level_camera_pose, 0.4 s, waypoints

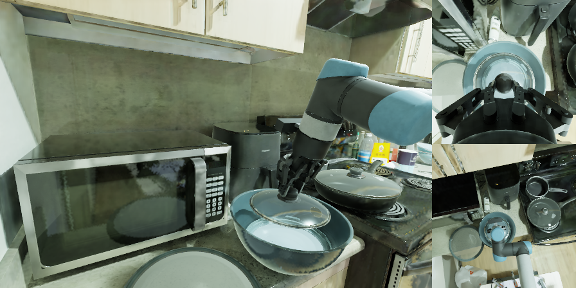R 196 211 494, -14 95 28, 90 1 44, 39. Camera 407, 1 21 98, 100 -3 0
R549553373486595528590501544039

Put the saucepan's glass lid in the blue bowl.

R549576374486595528590501544000
